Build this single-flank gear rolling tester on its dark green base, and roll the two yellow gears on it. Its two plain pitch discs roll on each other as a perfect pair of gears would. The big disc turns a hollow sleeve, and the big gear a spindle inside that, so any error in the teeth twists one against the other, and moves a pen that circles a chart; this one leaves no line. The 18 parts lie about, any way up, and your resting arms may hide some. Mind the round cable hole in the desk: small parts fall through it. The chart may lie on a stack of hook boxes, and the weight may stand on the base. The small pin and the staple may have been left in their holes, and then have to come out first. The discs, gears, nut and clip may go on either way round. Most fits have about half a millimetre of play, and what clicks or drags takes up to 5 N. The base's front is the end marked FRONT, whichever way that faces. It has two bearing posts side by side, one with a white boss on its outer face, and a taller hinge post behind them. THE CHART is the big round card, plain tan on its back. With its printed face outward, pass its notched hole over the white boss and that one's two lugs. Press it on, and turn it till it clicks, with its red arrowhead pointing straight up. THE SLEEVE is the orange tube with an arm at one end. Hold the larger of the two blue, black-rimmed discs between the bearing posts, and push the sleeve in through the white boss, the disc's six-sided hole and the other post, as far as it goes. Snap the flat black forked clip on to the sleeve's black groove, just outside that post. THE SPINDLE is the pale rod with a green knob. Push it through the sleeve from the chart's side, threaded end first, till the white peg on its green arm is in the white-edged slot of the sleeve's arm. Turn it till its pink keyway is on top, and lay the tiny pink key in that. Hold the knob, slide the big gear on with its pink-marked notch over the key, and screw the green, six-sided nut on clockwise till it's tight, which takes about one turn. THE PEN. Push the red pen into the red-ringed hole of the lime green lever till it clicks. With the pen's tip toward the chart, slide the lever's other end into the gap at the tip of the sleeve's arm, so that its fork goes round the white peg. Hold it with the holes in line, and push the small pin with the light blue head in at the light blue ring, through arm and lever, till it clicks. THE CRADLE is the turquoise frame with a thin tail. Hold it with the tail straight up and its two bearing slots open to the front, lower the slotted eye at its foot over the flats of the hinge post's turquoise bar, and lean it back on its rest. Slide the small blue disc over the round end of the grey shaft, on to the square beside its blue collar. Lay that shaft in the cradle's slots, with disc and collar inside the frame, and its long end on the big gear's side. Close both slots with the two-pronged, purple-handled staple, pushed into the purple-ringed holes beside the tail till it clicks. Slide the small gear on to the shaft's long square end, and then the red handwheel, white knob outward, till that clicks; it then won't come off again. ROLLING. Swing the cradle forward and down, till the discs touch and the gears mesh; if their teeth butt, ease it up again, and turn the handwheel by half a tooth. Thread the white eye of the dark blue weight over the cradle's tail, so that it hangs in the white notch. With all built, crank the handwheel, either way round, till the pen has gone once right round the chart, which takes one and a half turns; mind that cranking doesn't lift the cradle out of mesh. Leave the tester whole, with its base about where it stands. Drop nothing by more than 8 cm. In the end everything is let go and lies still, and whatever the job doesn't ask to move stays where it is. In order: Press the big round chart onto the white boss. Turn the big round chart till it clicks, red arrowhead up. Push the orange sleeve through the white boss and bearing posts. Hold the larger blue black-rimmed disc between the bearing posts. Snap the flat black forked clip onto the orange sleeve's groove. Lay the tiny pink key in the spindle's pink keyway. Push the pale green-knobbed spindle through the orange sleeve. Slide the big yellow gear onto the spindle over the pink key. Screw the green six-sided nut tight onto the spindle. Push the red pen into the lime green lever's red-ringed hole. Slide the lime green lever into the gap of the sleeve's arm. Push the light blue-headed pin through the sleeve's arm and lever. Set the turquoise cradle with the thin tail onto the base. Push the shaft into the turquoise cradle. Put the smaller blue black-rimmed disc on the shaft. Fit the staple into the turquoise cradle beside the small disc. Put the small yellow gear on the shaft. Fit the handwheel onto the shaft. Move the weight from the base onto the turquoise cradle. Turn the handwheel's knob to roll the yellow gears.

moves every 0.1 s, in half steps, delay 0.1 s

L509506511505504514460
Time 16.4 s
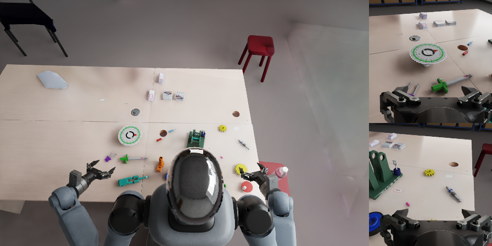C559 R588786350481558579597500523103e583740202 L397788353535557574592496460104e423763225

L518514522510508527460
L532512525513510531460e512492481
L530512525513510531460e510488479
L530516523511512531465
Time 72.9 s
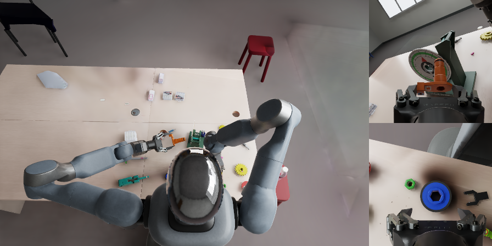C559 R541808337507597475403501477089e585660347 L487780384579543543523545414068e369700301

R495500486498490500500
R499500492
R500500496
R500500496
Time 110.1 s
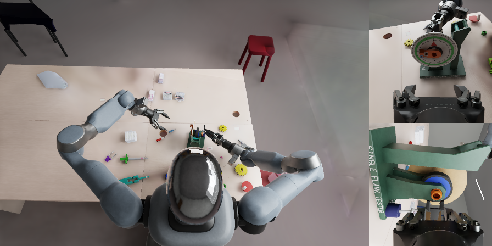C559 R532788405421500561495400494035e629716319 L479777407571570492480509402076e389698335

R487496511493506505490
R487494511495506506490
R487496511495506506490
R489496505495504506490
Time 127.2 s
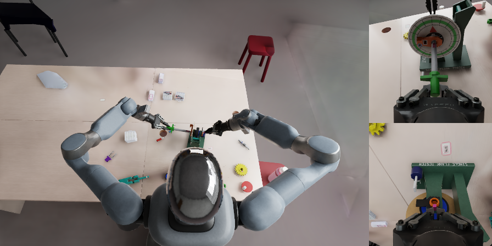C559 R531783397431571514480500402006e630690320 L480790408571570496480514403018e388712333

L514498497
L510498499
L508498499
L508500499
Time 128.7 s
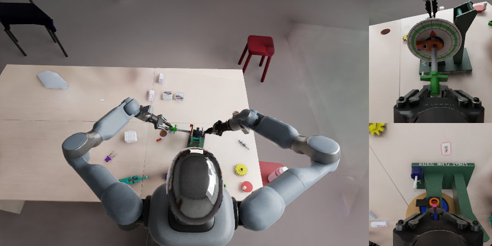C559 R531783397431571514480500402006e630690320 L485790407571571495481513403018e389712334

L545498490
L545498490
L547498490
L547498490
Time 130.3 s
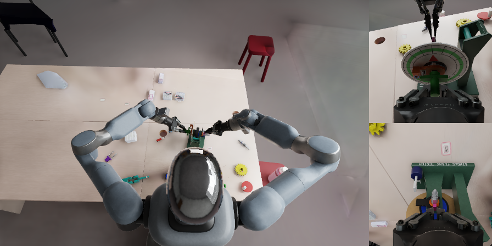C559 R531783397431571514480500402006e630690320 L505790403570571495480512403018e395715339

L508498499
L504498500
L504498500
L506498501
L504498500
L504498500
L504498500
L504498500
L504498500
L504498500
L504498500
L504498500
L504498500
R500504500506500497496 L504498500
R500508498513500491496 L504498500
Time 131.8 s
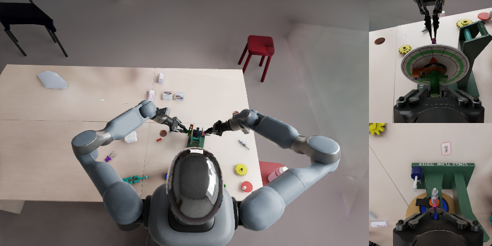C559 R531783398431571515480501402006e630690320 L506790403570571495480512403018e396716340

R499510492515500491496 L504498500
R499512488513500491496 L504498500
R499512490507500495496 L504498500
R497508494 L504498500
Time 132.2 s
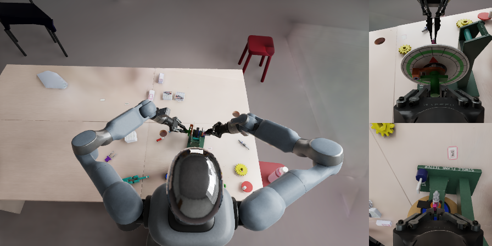C559 R531785397435573523480512403006e632690318 L506790403570571495480512403018e396716340

R502508498 L504498500
R502510498 L504498500
R502508500 L504498500
R502506500 L504498500
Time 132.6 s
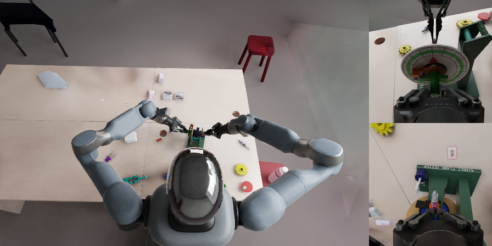C559 R531785397436573523480513403006e632690318 L506790403570571495480512403018e396716340

R502506502 L504498500
R502506502 L504498500
R502504502 L504498500
R502504502 L504498500
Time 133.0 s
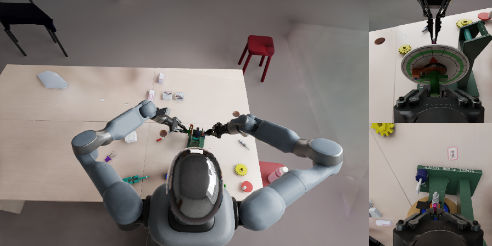C559 R531786397436573523480513403006e632690318 L506790403570571495480512403018e396716340

R500506500 L504498500
R500506498 L504498500
R498506496 L504498500
R498506496 L504498500
R500506496 L504498500
R500504498 L504498500
R500504498 L504498500
R500504498 L504498500
R500504498 L504498500
R500504498 L504498500
R500504498 L504498500
R500504498 L504498500
L504498500
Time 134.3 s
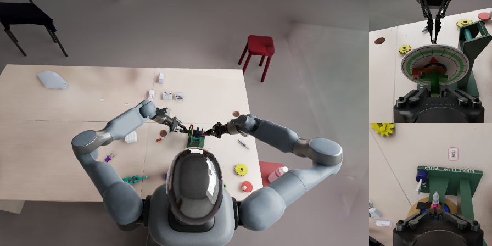C559 R531786398436573523480513403006e632691318 L506790403570571495480512403018e396716340

L504498500
L504498500
L504498500
L504498500
R500498498 L504498500
R500494498498498502496 L504498500
R500494498 L504498500
R502494502 L504498500
R500494502 L504498500
R500494502 L504498500
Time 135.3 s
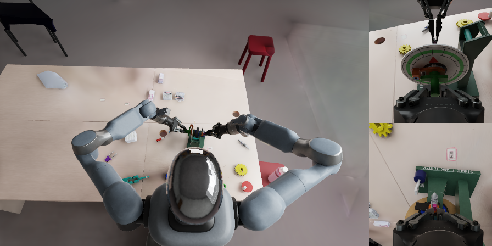C559 R531786397435573521481512403006e632691318 L506790403570571495480512403018e396716340

R502494504 L504498500
R502494504 L504498500
R500496502 L504498500
L504498500
L504498500
L504498500
L504498500
L504498500
L504498500
R500500502 L504498500
R500500504502502502496 L504498500
L504498500
R502502502 L504498500
R500502500 L504498500
R498502498 L504498500
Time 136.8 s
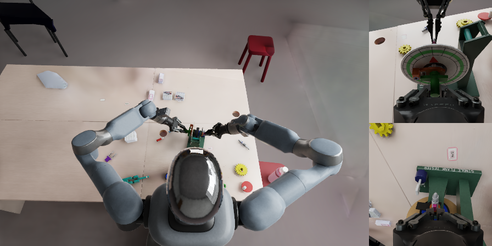C559 R531786397435572522480512403006e632691318 L506790403570571495480512403018e396716340

L504498500
R498504498 L504498500
R498504498 L504498500
R498502498 L504498500
R500502500 L504498500
L504498500
R500502502 L504498500
R502502502 L504498500
L504498500
L504498500
L504498500
L504498500
L504498500
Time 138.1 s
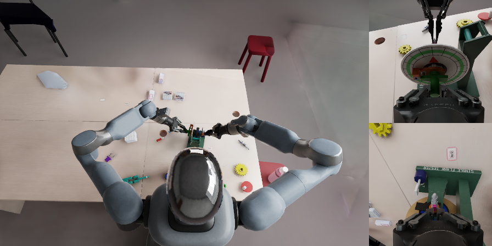C559 R531787397434572523480512403006e632691318 L506790403570571495480512403018e396716340

L504498500
L504498500
L504498500
L504498500
L504498500
L504498500
L504498500
L504498500
R500500502500500502514 L504498500
R500500502500500502506 L504498500
L504498500
L504498500
L504498500
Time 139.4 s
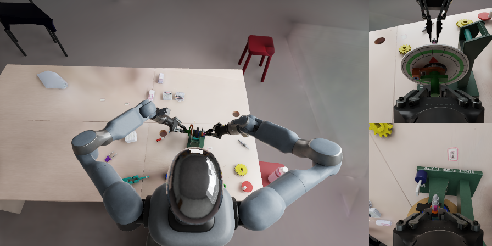C559 R531787397434572523480512403012e632691317 L506790403570571495480512403018e396716340

L504498500
R517480492 L504498500
R536460485 L504498500
R552466479500504498540 L504498500
R555486465498506496540 L504498500
R541498466496506498540 L504498500
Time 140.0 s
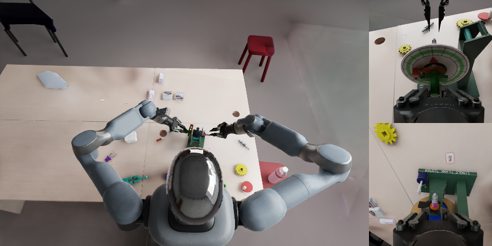C559 R538781395434572523479512403021e635690311 L506790403570571495480512403018e396716340

R535510465494508497540 L504498500
R542522460494508495540 L504498500
R548528454494510495530 L504498500
R546528454494512495515 L504498500
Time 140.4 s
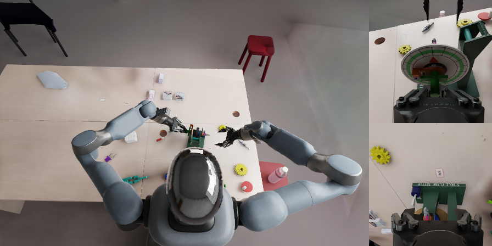C559 R549784386438575524473509404084e640691299 L506790403570571495480512403018e396716340

R546526454494512495505 L504498500
R544526454494510495500 L504498500
R546526456494510495500 L504498500
R546526454494510495500 L504498500
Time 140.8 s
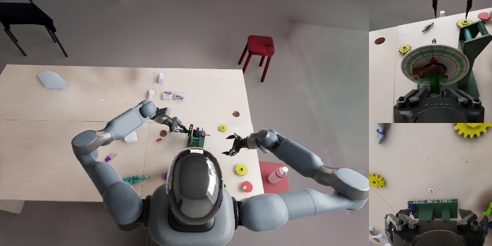C559 R559790377443578526465506407094e643693287 L506790403570571495480512403018e396716340

R546526456494510495500 L504498500
R544526456494512495500 L504498500
R546528454492512495500 L504498500
R545528452492510495500 L504498500
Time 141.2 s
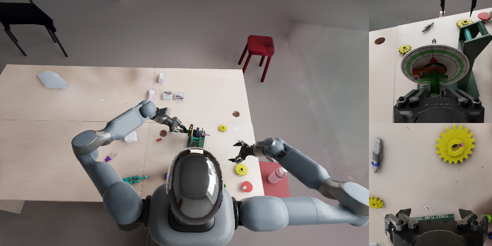C559 R569795369448581528457504410094e644695275 L506790403570571495480512403018e396716340

R546528454494510495500 L504498500
R544530454494512495500 L504498500
R542528456492510495500 L504498500
R525516470496506498500 L504498500
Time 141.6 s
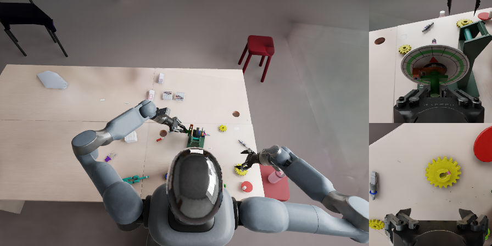C559 R579801360453584528451502413094e644697264 L506790403570571495480512403018e396716340

R520514478498506498500e498490482 L504498500
R522514478496506498500e497486486 L504498500
R522514476496504498500 L504498500
R518510484498504498500 L504498500
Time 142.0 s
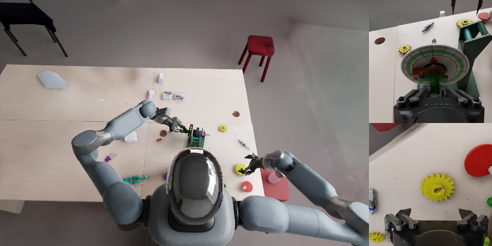C559 R583804355456585528447500415094e644696260 L506790403570571495480512403018e396716340

R513508487 L504498500
R511508489498502500500 L504498500
R511508489498504500500 L504498500
R511508489 L504498500
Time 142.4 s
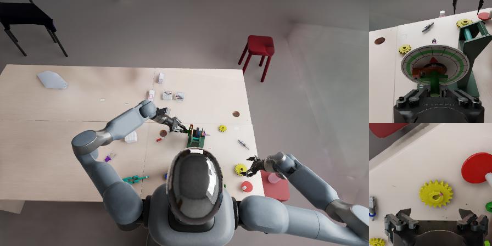C559 R586805352457586528445500416094e643696257 L506790403570571495480512403018e396716340

R511508489498502498500 L504498500
R511506491 L504498500
R509504493 L504498500
R504502496 L504498500
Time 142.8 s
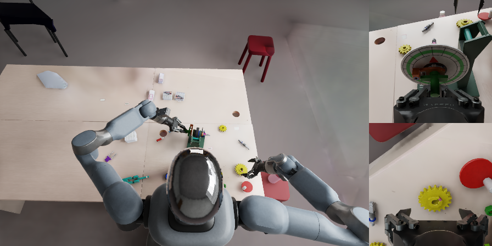C559 R588807351458587528444500417094e643696256 L506790403570571495480512403018e396716340

L504498500
L504498500
L504498500
L504498500
L504498500
L504498500
L504498500
L504498500
L504498500
L504498500
L504498500
L504498500
R498518500 L504498500
R496532502 L504498500
R494534499498500498500 L504498500
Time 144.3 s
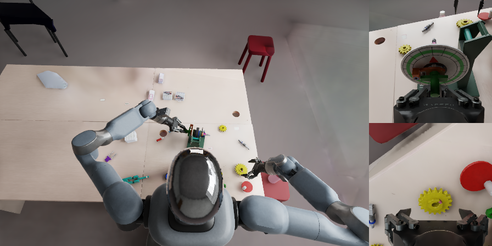C559 R588809350458587528444500417094e643696257 L506790403570571495480512403018e396716340

R494526503 L504498500
R492520503 L504498500
R494518503 L504498500
R494514503 L504498500
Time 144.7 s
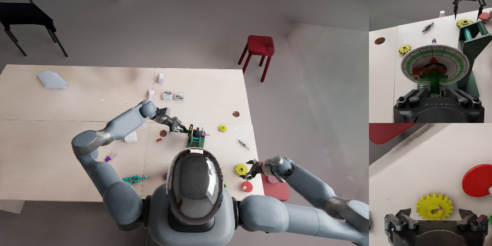C559 R587814351459587527444500417094e644696262 L506790403570571495480512403018e396716340

R494512503 L504498500
R493510505 L504498500
R493512505 L504498500
R495508506 L504498500
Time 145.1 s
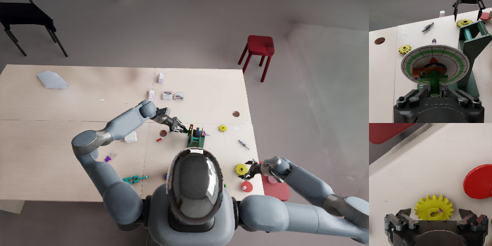C559 R586817351459587527444500417094e644696264 L506790403570571495480512403018e396716340

R498504502500500500460 L504498500
R498500502500500500460 L504498500
R498500502500500500460 L504498500
R498500502500500500460 L504498500
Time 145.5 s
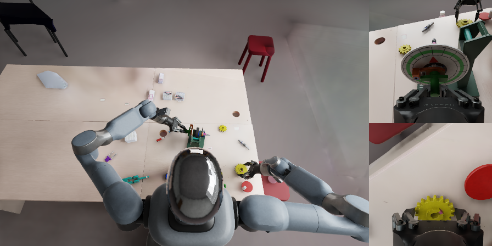C559 R586817352459587527444500417077e644696266 L506790403570571495480512403018e396716340

R498500502500500500460 L504498500
R498500502500502500460 L504498500
L504498500
L504498500
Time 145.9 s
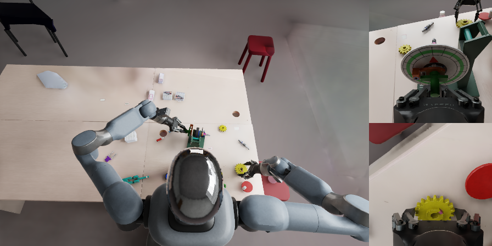C559 R586817352459587527444500417077e644696265 L506790403570571495480512403018e396716340

L504498500
L504498500
L504498500
L504498500
L504498500
L504498500
L504498500
L504498500
L504498500
L504498500
L504498500
R498468502500500502490 L504498500
R498434504498502504490 L504498500
R488438525493512513490 L504498500
R475462536488522521490 L504498500
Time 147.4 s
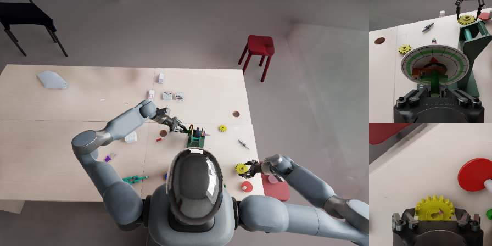C559 R585811351457587525442495419077e644696262 L506790403570571495480512403018e396716340

R479482534484524521490 L504498500
R483486537484524521490 L504498500
R483488537482524522490 L504498500
R483490535482524522490 L504498500
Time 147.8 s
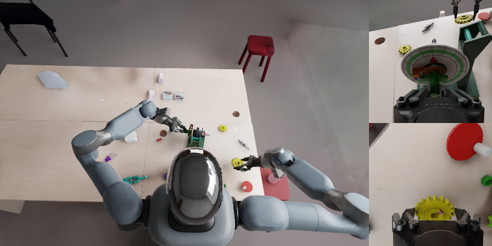C559 R578806357447581523432474432077e644696269 L506790403570571495480512403018e396716340

R483490535482522522490 L504498500
R481490532482522522490 L504498500
R483490531482524520490 L504498500
R481490530482524520490 L504498500
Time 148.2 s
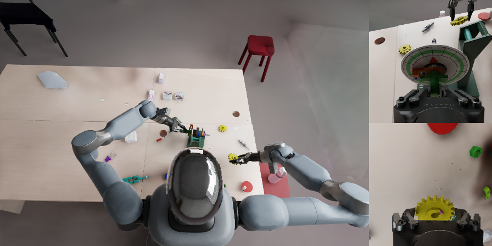C559 R572803364436574522428453449077e644696277 L506790403570571495480512403018e396716340

R481490532482524522490 L504498500
R481492532482524522490 L504498500
R483494531482524522490 L504498500
R481492530482524522490 L504498500
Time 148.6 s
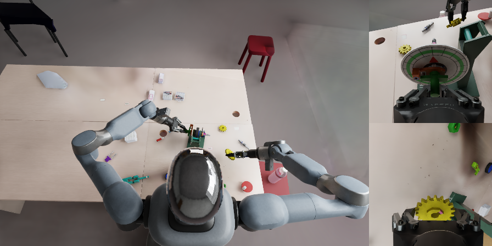C559 R566800370428565524431434470077e644697284 L506790403570571495480512403018e396716340

R481492530482524520490 L504498500
R479492530482524520490e496516518 L504498500
R477490530482522522490e496516518 L504498500
R477488532482522524490 L504498500
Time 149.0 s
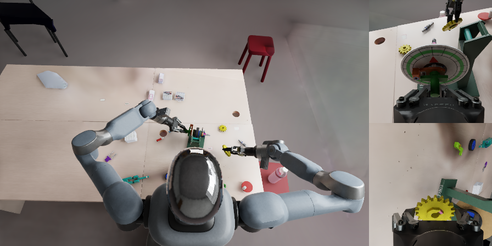C559 R561798375422556528440420493077e643699288 L506790403570571495480512403018e396716340

R479488534482524522490 L504498500
R479490532482524520490 L504498500
R477488532482524522490 L504498500
R477488532484524523490 L504498500
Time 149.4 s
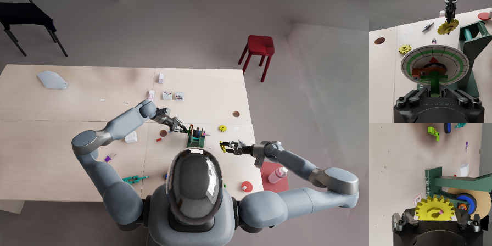C559 R555796381419546535456411515077e642701293 L506790403570571495480512403018e396716340

R479488532484524523490 L504498500
R477488532482522522490 L504498500
R475488532482522522490 L504498500
R475486532484524523490 L504498500
